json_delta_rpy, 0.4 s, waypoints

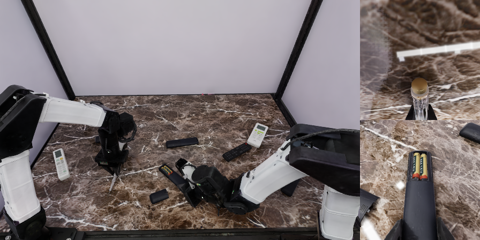R 194 -16 15, 53 60 -60, 75 -66 0, 37. L 229 238 16, -22 1 -98, -6 -100 0, 13. Camera -174 -20 663, 73 3 -68, 4 -100 -1

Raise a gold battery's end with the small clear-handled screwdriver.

{"right": {"position": {"x": 0.0, "y": 0.0, "z": 0.1}, "grip": 0.00}, "left": {"position": {"x": 0.1, "y": 1.8, "z": 2.2}, "rotation": {"roll": 0.2, "pitch": 0.0, "yaw": -0.1}, "grip": 0.00}}
